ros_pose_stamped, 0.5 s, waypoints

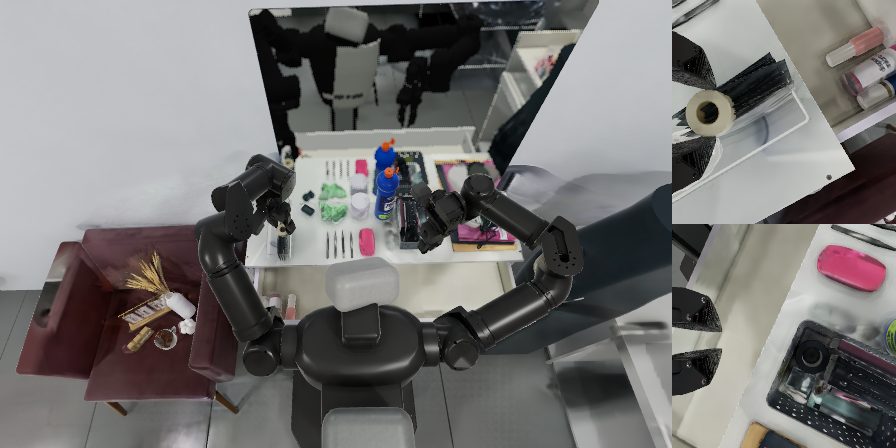R 331 -244 152, 0 0 -100, 43 -90 0, 16. L 461 247 78, 0 -1 -100, 50 86 -1, 47. Camera -185 39 1220, 50 1 -86, -1 -100 -2
right_pose: {position: {x: 0.3309, y: -0.2440, z: 0.1518}, orientation: {x: 0.976, y: 0.219, z: 0.002, w: 0.001}}
right_gripper: {position: 0.0162}
left_pose: {position: {x: 0.4614, y: 0.2468, z: 0.0780}, orientation: {x: -0.260, y: -0.966, z: 0.003, w: 0.001}}
left_gripper: {position: 0.0468}

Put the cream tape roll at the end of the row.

right_pose: {position: {x: 0.3310, y: -0.2440, z: 0.1519}, orientation: {x: 0.976, y: 0.219, z: 0.001, w: 0.001}}
right_gripper: {position: 0.0169}
left_pose: {position: {x: 0.4613, y: 0.2471, z: 0.1038}, orientation: {x: -0.260, y: -0.966, z: 0.002, w: 0.002}}
left_gripper: {position: 0.0362}
